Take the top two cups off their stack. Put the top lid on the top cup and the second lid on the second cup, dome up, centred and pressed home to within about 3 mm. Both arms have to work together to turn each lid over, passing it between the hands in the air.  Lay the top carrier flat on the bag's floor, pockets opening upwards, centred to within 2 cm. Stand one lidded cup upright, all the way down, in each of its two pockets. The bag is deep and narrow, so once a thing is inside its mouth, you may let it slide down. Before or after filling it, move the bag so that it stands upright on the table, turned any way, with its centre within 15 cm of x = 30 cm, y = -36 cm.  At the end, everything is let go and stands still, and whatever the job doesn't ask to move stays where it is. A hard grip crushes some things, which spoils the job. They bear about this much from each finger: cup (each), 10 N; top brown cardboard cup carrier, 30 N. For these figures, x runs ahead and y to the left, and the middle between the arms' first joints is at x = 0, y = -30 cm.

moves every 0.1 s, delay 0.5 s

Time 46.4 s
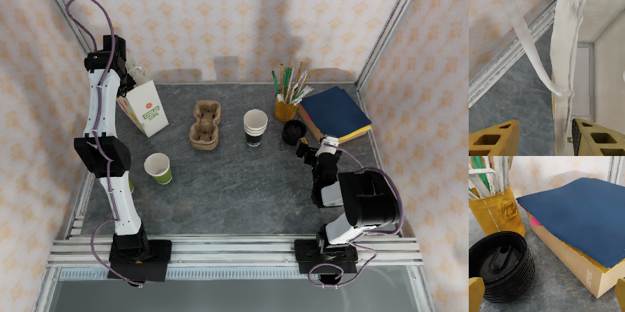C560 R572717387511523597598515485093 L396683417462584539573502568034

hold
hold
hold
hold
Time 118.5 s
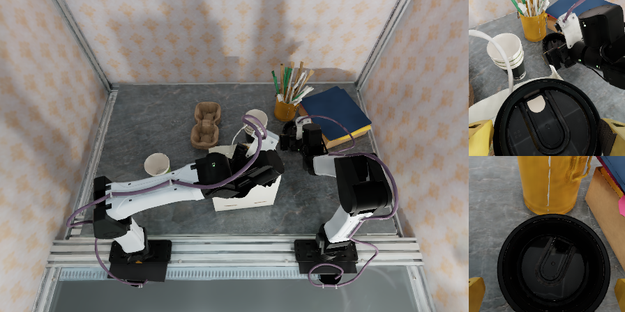C560 R556726401489556582599498515092 L518668347537560571587504451072

L508496503501500493500
L508494502501500492500
L508493501501500493500
L507492501501500493500
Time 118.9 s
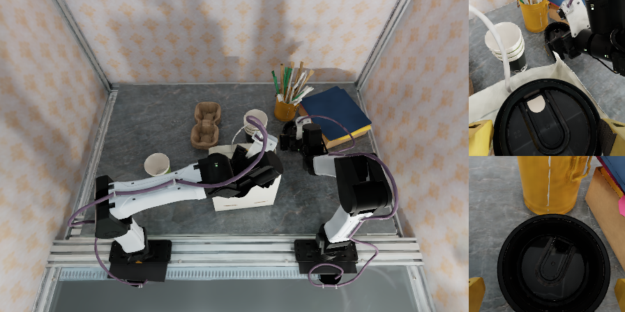C560 R556726401489556582599498515092 L517674348535563569587505451072

L507492501501500494500
L507492501501500494500
L506491501501500494500
L506491501501500494500
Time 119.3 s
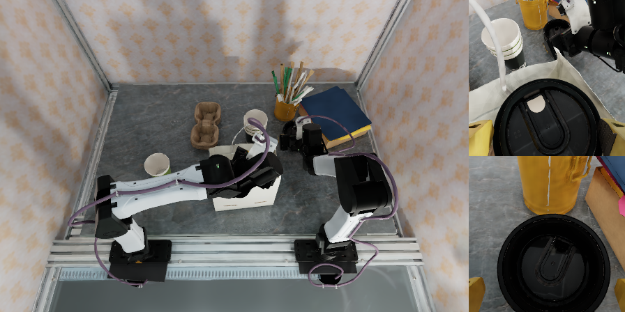C560 R556726401489556582599498515092 L517676348535563569587505451072

L505492501501500495500
L504492500501500495500
L502494500500500497500
L501496500
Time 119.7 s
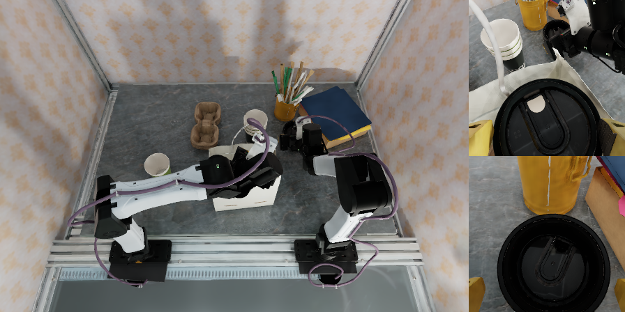C560 R556726401489556582599498515092 L518676348536563569587504451072

L501498500
hold
hold
hold
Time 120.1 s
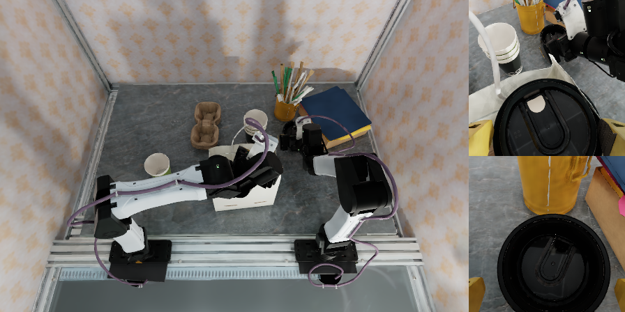C560 R556726401489556582599498515092 L519675348538561569587502451072

L500498500
hold
hold
hold
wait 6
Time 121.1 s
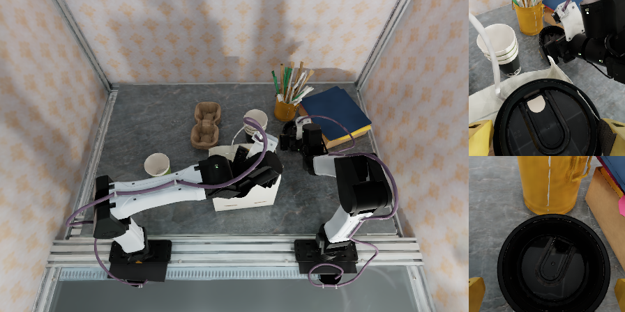C560 R556726401489556582599498515092 L519674348539561569587501451072

R500500500500500500495 L499501500500500500514
R500500500500500500495 L499502500500500500510
R500500500500500500493 L499502500500500500505
R500500500500500500493
R500500500500500500495
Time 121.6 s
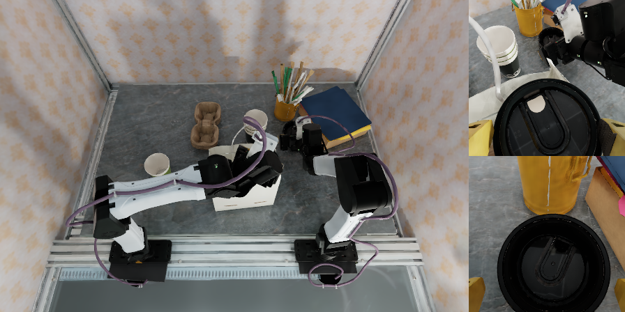C560 R556726401489556582599498515092 L519674348539560569587500451072

R500500500500500500495
R500500500500500500506
hold
hold
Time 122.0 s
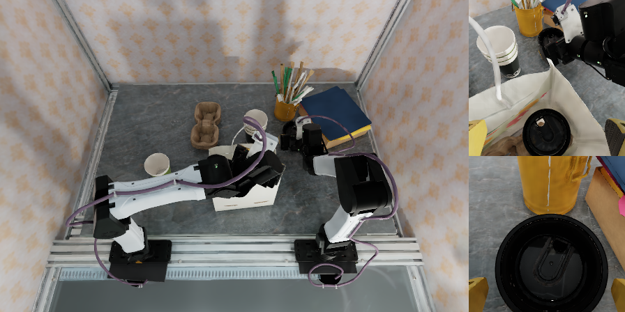C560 R556726401489556582599498515087 L519674348539560569587500451082

hold
hold
hold
hold
hold
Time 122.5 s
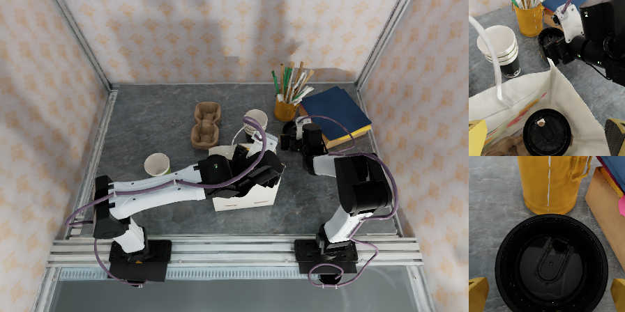C560 R556726401489556582599498515086 L519674348539560569587500451082

hold
hold
hold
R500495499 L497494498
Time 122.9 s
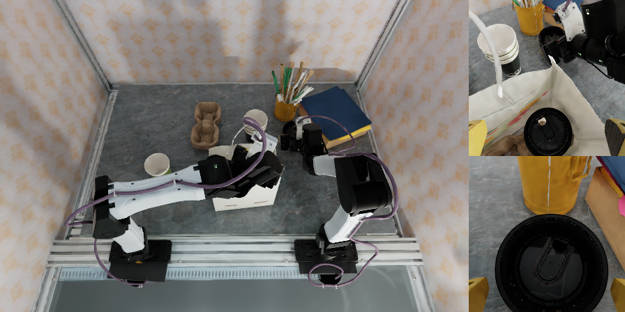C560 R556726401489556582599498515086 L519674348539561569587500451082

R500491499 L493489496
R500480498 L482475491
R500469497 L471463487500500499500
R501457494500500505500 L459451484499500495500
R501451492500500510500 L451444483498500492500
R500452486498500517500 L448446485497500489500
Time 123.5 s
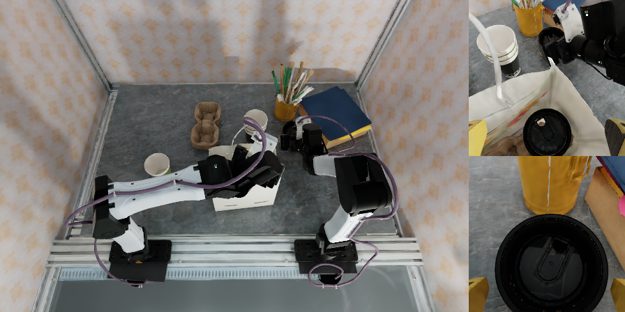C560 R556726401489556582599498515086 L519674348539560569587500451082

R500456481496501522500 L449452487496499488500
R494458481494500526500 L456464497494497486500
R487456483494499528500 L463472505494496485500
R481455488494499528500 L473479510493495484500
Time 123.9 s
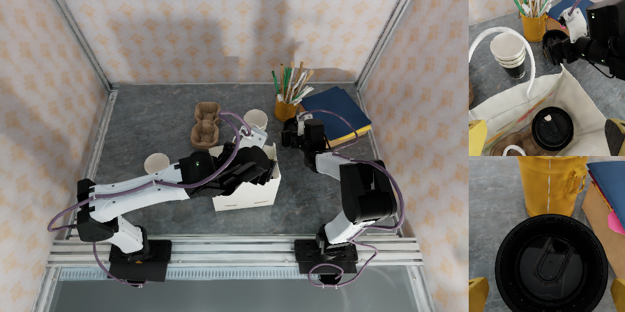C560 R556718401488556582599500515086 L511663346542557570587495451082

R477455491495499527500 L481483510493496484500
R479463493495499522500 L491489508494497487500
R479463494495499522500 L495489509495498485500
R478460494496499522500 L495487511495497483500
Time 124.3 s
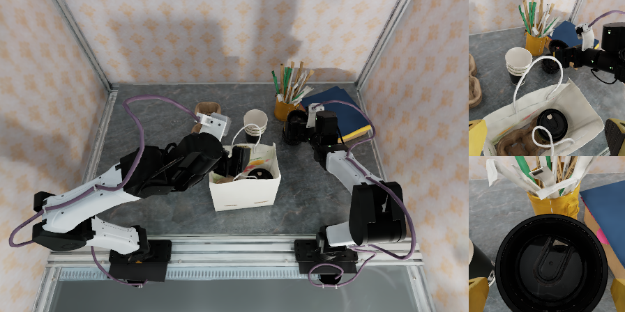C560 R556703398479554582597518513086 L495645344551549571586478454082

R479461495497499520500 L495486511496497484500
R476458495497499521500 L497483512496498482500
R473456494497498522500 L500484514496499480500
R475460494498498520500 L502487514496499482500
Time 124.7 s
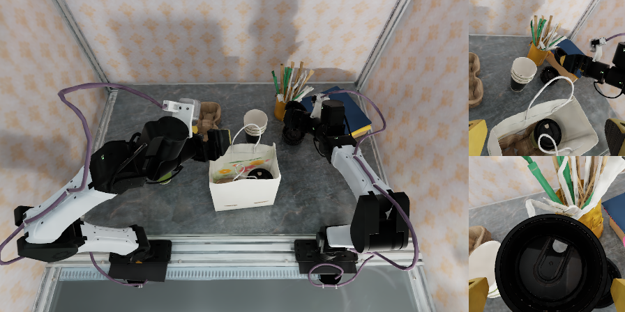C560 R551690398468550580591541511086 L486638348553544573584462462082

R474460493497498521500 L508489515496500481500
R472460491497499521500 L512490517495502480500
R472460491497499520500 L513492518495502481500
R470459490498499520500 L514491519496502481500
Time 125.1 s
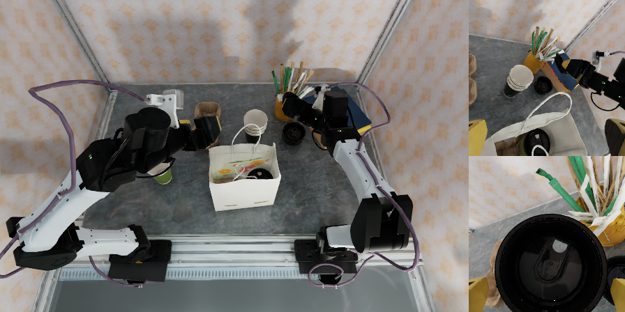C560 R546680398460546579582557508086 L481634353553538576580448470082

R470459488498499520500 L516490518496503480500
R469458487498499520500 L516492520496502480500
R469456486498499520500 L516492522495502480500
R471453487499501521500 L517493523495502480500
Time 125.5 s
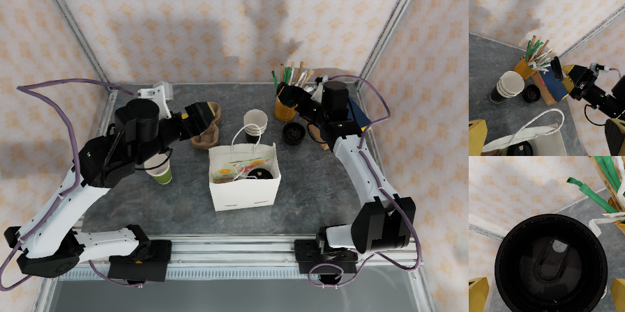C560 R539669398452539578569572506086 L479632359555532577571434477082

R472453487499501520500 L517494525495502480500
R473453488499502520500 L518497526495502481500
R474451489500503521500 L517497527495502481500
R474452490500503521500 L516496527495502481500
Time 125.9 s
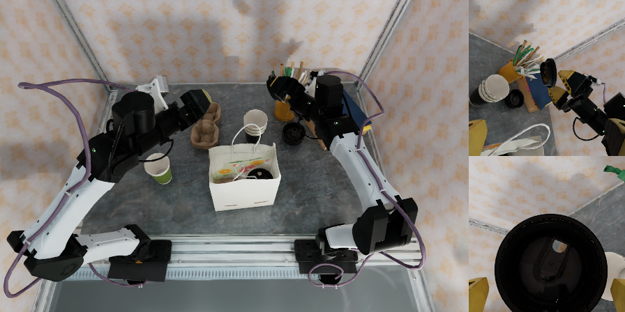C560 R530659396445532577555583505086 L479631365559526577558421482082

R472455493500504521500 L515495528495502480500
R470456495500504521500 L516495528495502479500
R471460498501504519500 L515496526495502481500
R474469502501504517500 L515497524495502483500
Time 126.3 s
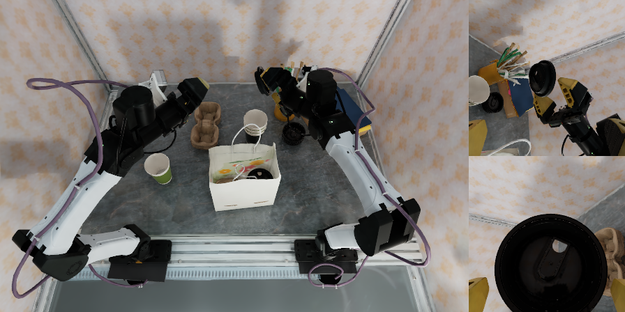C560 R519648393438525575539592502086 L480629371561518577543411487082

R478475504501505515500 L513496522496501485500
R481478504502504513500 L512497519497501487500
R484478503503504511500 L511500517497502489500
R488478502504503510500 L510502516498502491500
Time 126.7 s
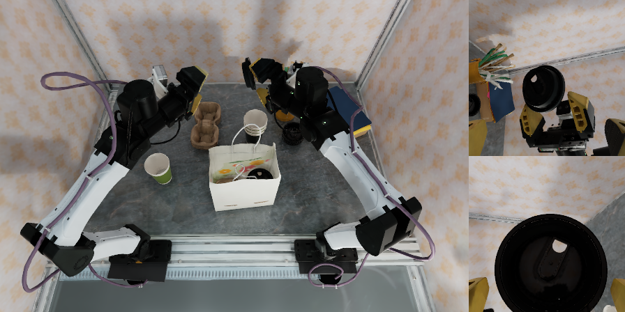C560 R508637389435516574523597499086 L481628379562511578526404493082

R491478502504503509500 L510503515498502493500
R492479501504503508500 L511504513498502495500
R492481501504502508500 L511504513498502496500
R491482501504502507500 L510505513498502496500
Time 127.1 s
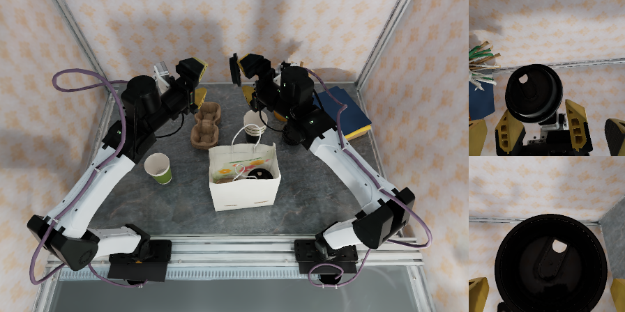C560 R500634389435512575513599496086 L482627383562505579512401497082

R491483501504502507500 L509504513499502496500
R492483501504502507500 L509504512499502496500
R495484500504501506500 L509505510499502498500
R498484500504501505500 L510507509
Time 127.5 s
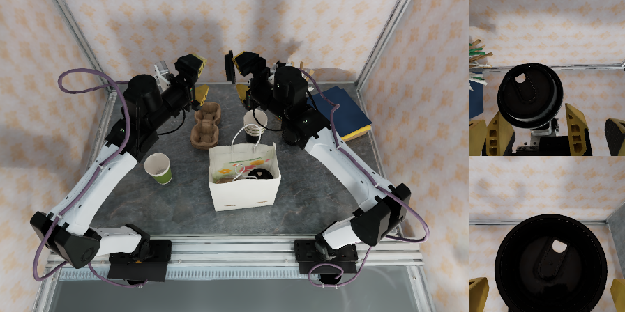C560 R497632389435509576508600495086 L483626386561502579505400499082

R499484500504501505500 L510508509
R499485500504501504500 L510508509
R499485500504501504500 L509507509
R499487500504501503500 L508506507
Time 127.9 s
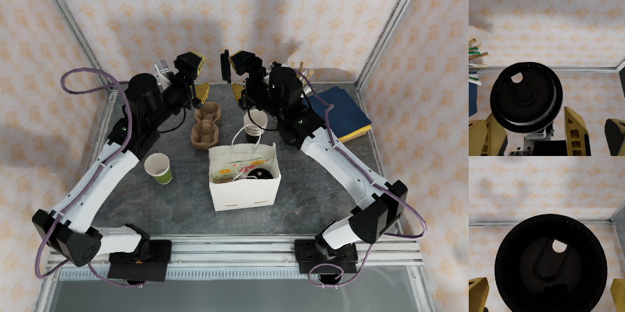C560 R494631389435507576505600495086 L483625387561500579501400499082

R499492500503501502500 L505501503
R499497500 L502496499
L500494498
R500502500 L500496499
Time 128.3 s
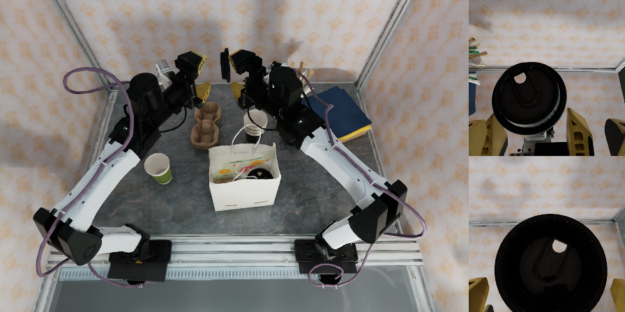C560 R494630390436505576503600496086 L483626388561500579500400500082

R500503500 L500496499
R500503500 L500497499
R500503500 L500497499
R500503500 L500497499
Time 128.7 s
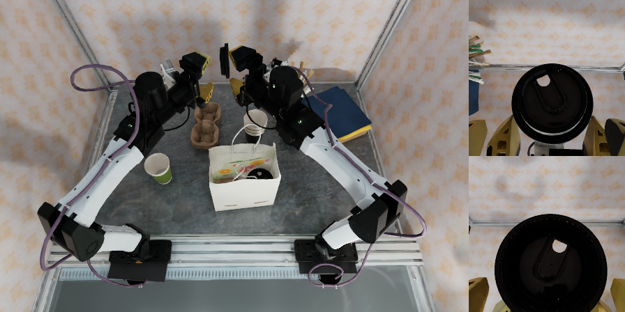C560 R494627390436501577500600499086 L485628390562502578501400501082

R500503500 L500497499
R500502500 L500497499
R500503500 L500497499
R500503500 L500497499
R500503500 L499497499
R500502500
R500502500
R500502500
R499502500
R500502500
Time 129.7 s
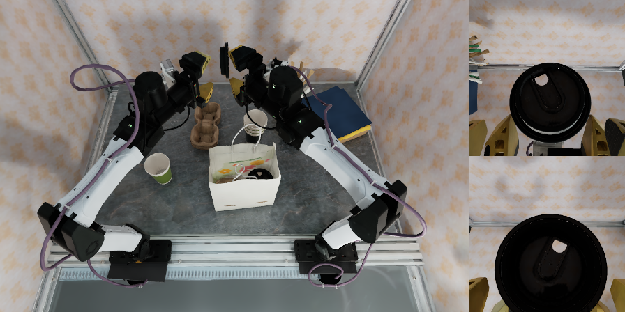C560 R494627390437501577500600499086 L485627390563501578500400501082

R500502500
R500502500 L502501503
R500502500 L504501507500499499500
R500502500 L508501512
R500502500 L511504517499498499500
R500502500 L511505518
R500502500 L508504514500497499500
L506501511500497499500
L505499511501496498500
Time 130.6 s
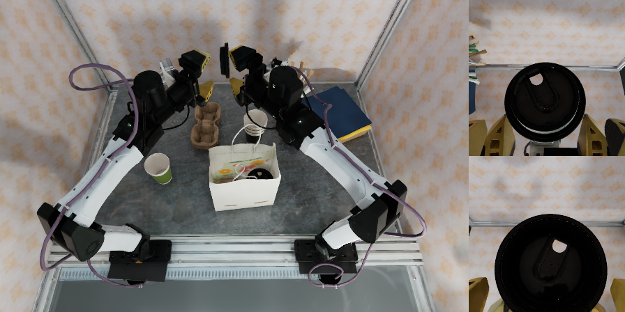C560 R494627390437501577500600499086 L485626390563500578500400500082

L506499512501496498500
L506502513500496499500
L506503512499497499500
L505502511500497499500
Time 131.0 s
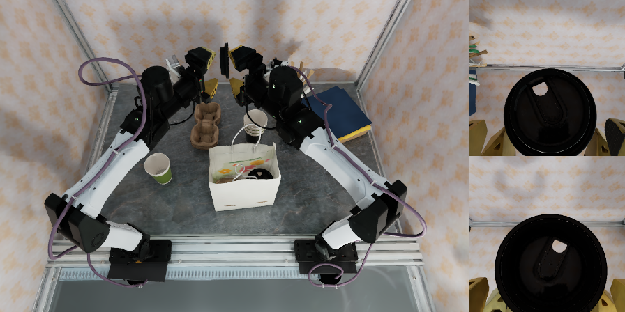C560 R494627390437501577500600499086 L488628394563501578501400501082

L503502509
L502503507
L501503507
L501502506
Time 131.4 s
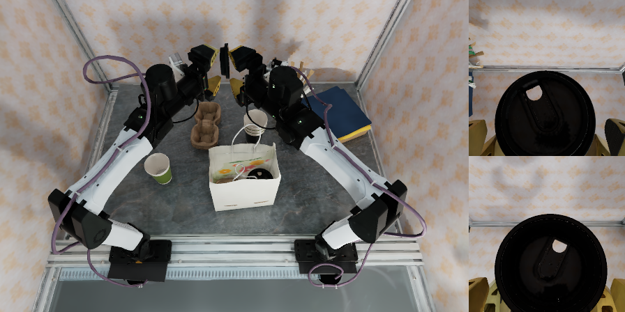C560 R494627390437501577501600499086 L490627395562500578500400500082

L501503506
L501503506
L501503506
L500502504
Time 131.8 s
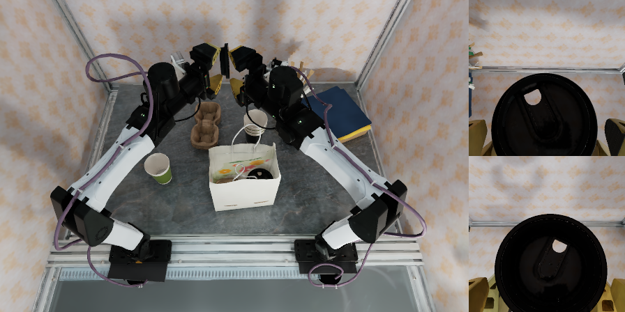C560 R494627390437501577501600499086 L491626396562500578500400500082

L499501502
hold
hold
hold
hold
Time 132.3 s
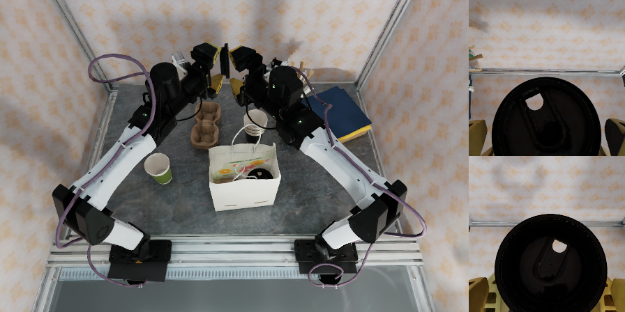C560 R494627390437501577501600499086 L491627398561500579499400500082

hold
L500501499499500500495
L500501499499500500495
L500501499499500500490
